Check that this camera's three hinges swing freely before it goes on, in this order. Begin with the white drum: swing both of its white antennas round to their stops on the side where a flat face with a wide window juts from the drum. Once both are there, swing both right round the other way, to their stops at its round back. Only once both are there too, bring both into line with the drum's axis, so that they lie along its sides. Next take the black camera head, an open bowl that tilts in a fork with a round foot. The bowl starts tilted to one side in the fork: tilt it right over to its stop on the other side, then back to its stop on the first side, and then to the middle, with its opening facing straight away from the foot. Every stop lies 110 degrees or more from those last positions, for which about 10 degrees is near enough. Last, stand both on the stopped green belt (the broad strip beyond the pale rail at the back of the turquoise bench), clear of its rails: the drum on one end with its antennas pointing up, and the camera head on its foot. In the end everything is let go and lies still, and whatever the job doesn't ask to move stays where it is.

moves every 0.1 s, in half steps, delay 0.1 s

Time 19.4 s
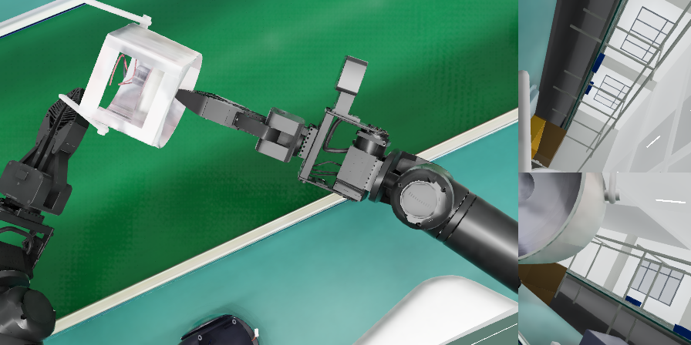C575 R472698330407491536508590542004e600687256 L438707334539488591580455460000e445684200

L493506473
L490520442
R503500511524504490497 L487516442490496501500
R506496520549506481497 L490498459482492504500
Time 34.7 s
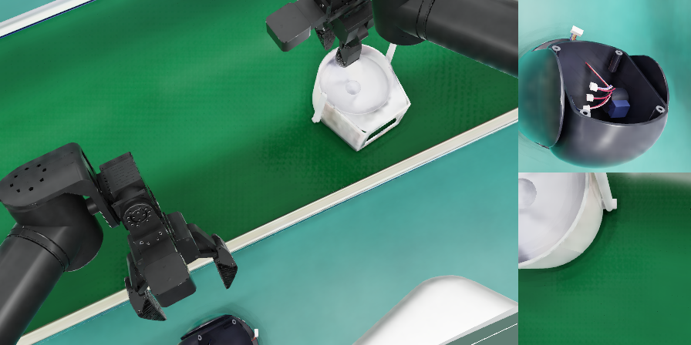C575 R530744365500600499443501582026e583646307 L478742260526582449411501455093e428657229

R496414507 L500514489
R494432506 L500504494
R496454501
R496468501 Le497488509
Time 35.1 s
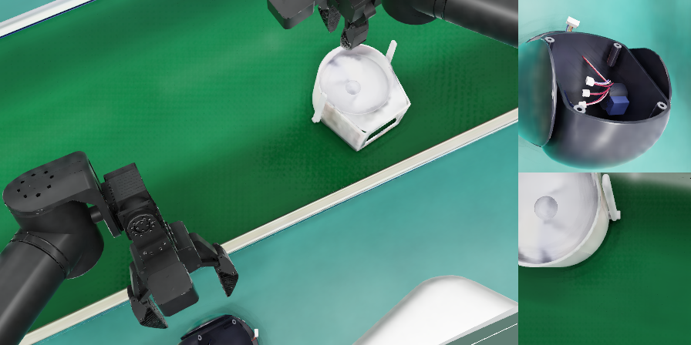C575 R530729366500600499443501582026e588640309 L478745258526582449411500455093e427657229

R499484499 Le497488509
R500492500
hold
hold
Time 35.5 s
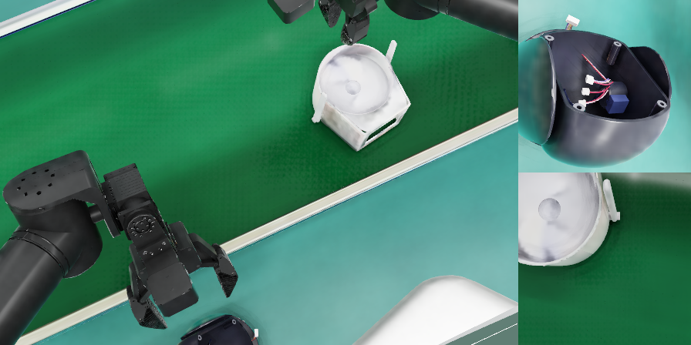C575 R530727366500600499442500582026e589639309 L477745258526582449411500455093e427656229

hold
L504512493
L510524484
L513536476
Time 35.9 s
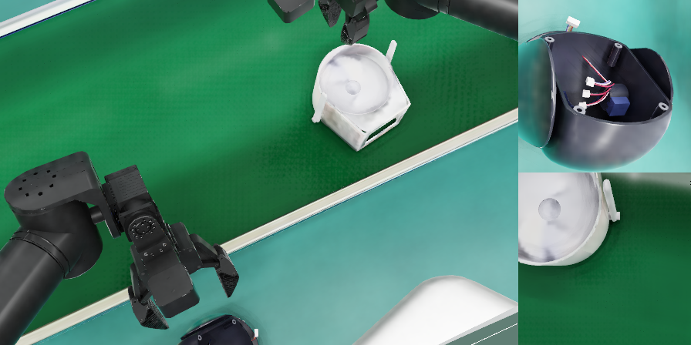C575 R530726366500600499442500582026e589639309 L478746258526582450411501455093e427656229

L514540472
L511534474
L508526480
L506518489
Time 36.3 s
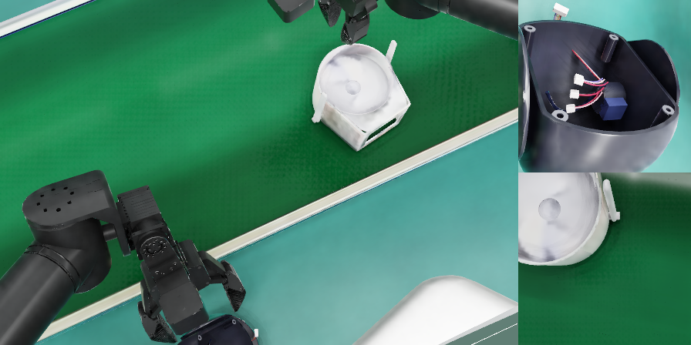C575 R530726366499600499442500582026e589639309 L480753253526582449411501455093e428659227

L506512491
L503508494499498501460
L501504496499498501460
L501502499500500500460
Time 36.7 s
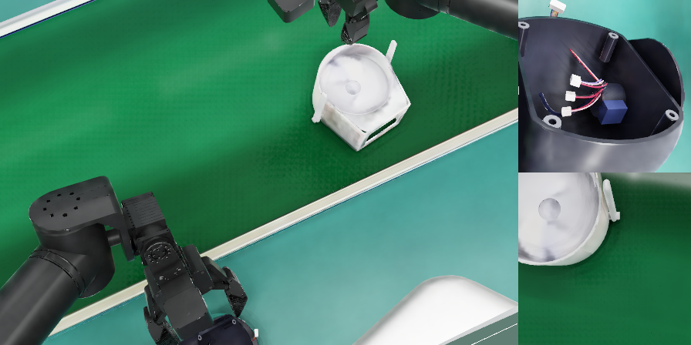C575 R530726366499600499442500582026e590639309 L481755252526582449411500454085e429660227

L501502499500500500460
L500502497500500500460
L501502499500500500460
R491492483503500506474 L501478499
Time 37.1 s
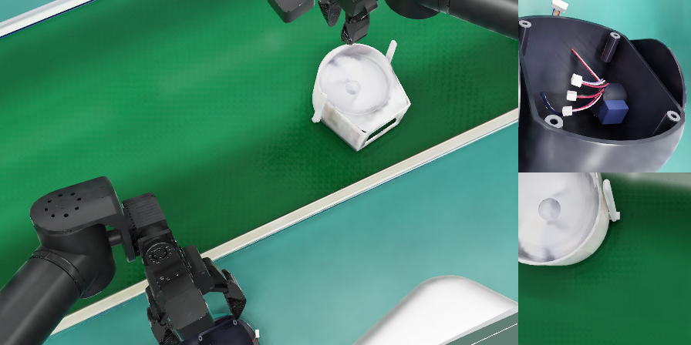C575 R530726366499600499442500582026e591639309 L481755252526582449411500454082e428660227

R484486468504498513474 L500456497
R474480444504492521483 L493424507506494500490
R470474428506490525500 L490402513511488500490
R465470421507490527500 L479420521520474500490
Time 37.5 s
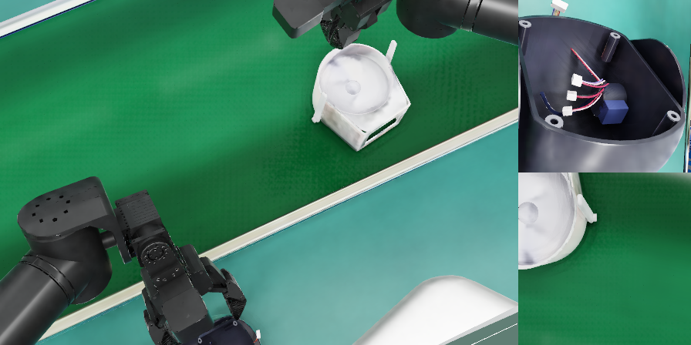C575 R526722359488599503441491580000e600638307 L481745252527583451413500451082e422656222

R464472420506490525500 L472448528527462501490
R465476418506490525500 L465470527530458504490
R465478418507490527500 L469478526531458503490
R467482414507490527500e555518464 L470484524530458501490
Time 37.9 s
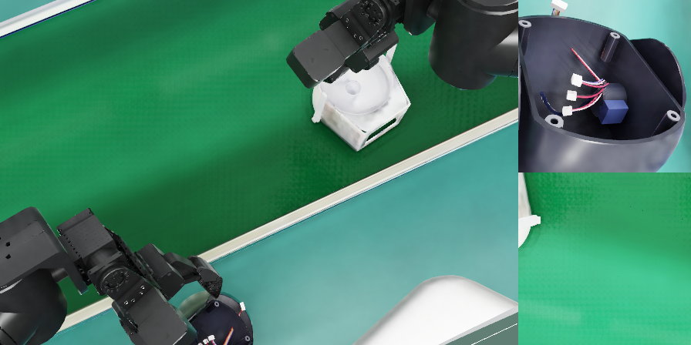C575 R518716343468595507440474575000e614639302 L476736258536591478429511430082e411647206

R467484414507492527500e548520463 L469484523527458501490
R465488415506492528500 L469484523527458501490
R467490414504490527500 L469486523528458503490
R468492415506490525500 L469486520528458503490
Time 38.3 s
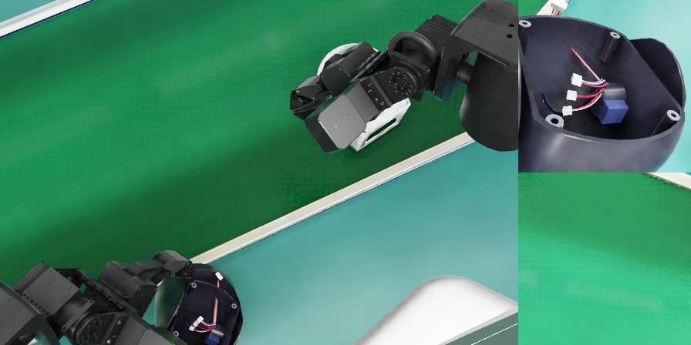C575 R510711327449585511443457570000e623641295 L470733265537592510454527415082e406641189

R467494414507490527500 L472486520527458501490
R468496413506490528500 L472486520527458501490
R470498411504490527500 L473488519527460501490
R470498414506490525500 L476490516525460503490
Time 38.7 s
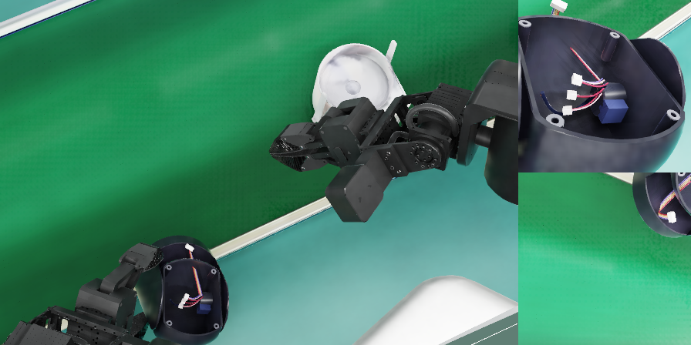C575 R503708311431572512449441563000e630643289 L463730271527587541482546413082e406637178

R468498413506490525500 L476490516525458503490
R470498411506492525500e511532469 L480490517527460501490
R470498408504492527500e508536469 L482492519527460501490
R467496408503490528500 L483492520527460498490
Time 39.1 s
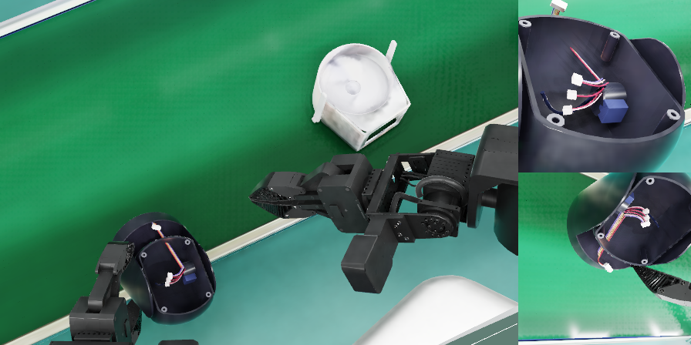C575 R495706295418555511459428555000e632647284 L455728276508576564507564424082e408640175

R467498411504490527500 L485492521527460498490e528570505
R474500424504492521500 L485490521524466501490e531570503
R478502434502492516500 L490490518521472498490
R484502453502496513500 L492494514516478498490
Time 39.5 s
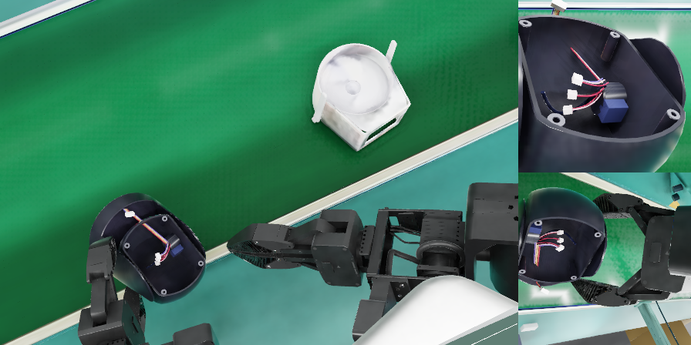C575 R489704279408539508470419550000e631653280 L450726280488563577525577441082e412652176

R488502466501498510500 L493494513510484499490
R496504482 L497496509504492499490
R500504492 L497496506
R500502497 L499496504
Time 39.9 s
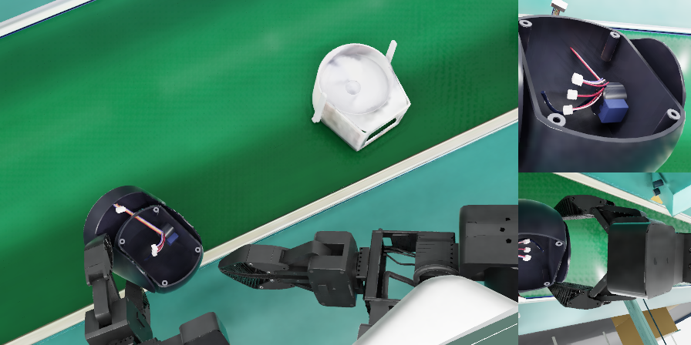C575 R487704274406533507474416548000e630657279 L449726282481558579531580448082e416658176

R500502497 L499496504
R500502497 L499496504
R500502497 L499496504
L500498503
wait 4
R477514503499496501500
R455526509500494503500
R435532515503498503500
R425534510504500504500
